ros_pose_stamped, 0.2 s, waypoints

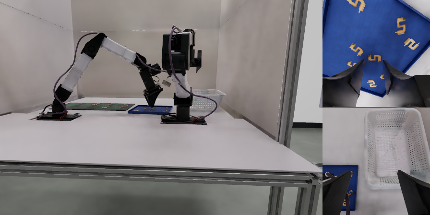R 233 -332 236, 90 -7 -43, -8 -100 0, 94. L 199 -131 41, 16 -37 -91, -92 -39 0, 39. Camera -890 -273 226, 98 8 -18, 8 -100 0
right_pose: {position: {x: 0.2329, y: -0.3317, z: 0.2364}, orientation: {x: 0.845, y: -0.033, z: 0.533, w: 0.019}}
right_gripper: {position: 0.0943}
left_pose: {position: {x: 0.1991, y: -0.1311, z: 0.0413}, orientation: {x: 0.815, y: -0.541, z: 0.173, w: 0.113}}
left_gripper: {position: 0.0394}

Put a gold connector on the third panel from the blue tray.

right_pose: {position: {x: 0.2328, y: -0.3318, z: 0.2365}, orientation: {x: 0.845, y: -0.033, z: 0.534, w: 0.020}}
right_gripper: {position: 0.0940}
left_pose: {position: {x: 0.1986, y: -0.1306, z: 0.0315}, orientation: {x: 0.816, y: -0.540, z: 0.173, w: 0.111}}
left_gripper: {position: 0.0387}
